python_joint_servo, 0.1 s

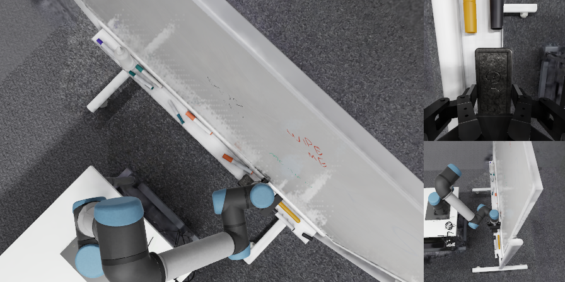R joints -217 -62 105 -133 -90 53, 552 -246 32, 1 -1 -100, -100 1 -1, 49. Camera 510 -68 1471, 5 5 -100, 69 -72 0
arm.servo_j([-3.786, -1.083, 1.832, -2.329, -1.570, 0.933])
arm.gripper.move(0.049)

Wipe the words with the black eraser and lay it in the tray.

arm.servo_j([-3.791, -1.101, 1.844, -2.336, -1.560, 0.928])
arm.gripper.move(0.009)
